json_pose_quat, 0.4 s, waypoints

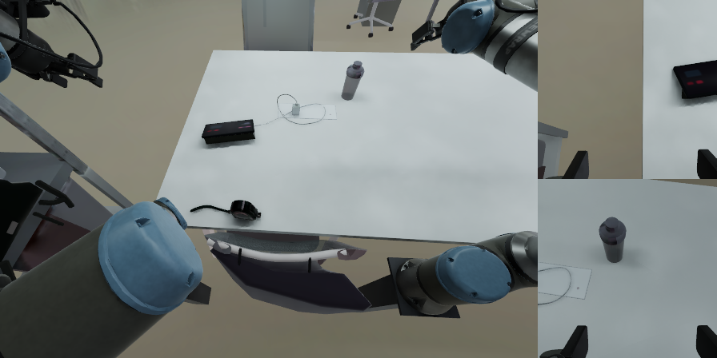R 598 -427 406, 57 4 -82, 11 -99 4, 88. L 370 501 425, 48 1 -88, 3 -100 0, 88. Camera -114 2 760, 54 4 -84, 5 -100 -2
{"right": {"position": [0.598, -0.427, 0.406], "rotation": [0.000, 0.952, 0.060, 0.301], "gripper": 0.088}, "left": {"position": [0.370, 0.501, 0.425], "rotation": [0.003, -0.969, -0.013, -0.248], "gripper": 0.088}}

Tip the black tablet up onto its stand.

{"right": {"position": [0.598, -0.427, 0.404], "rotation": [0.001, 0.952, 0.061, 0.298]}, "left": {"position": [0.460, 0.471, 0.371], "rotation": [-0.007, -0.965, 0.199, -0.171]}}
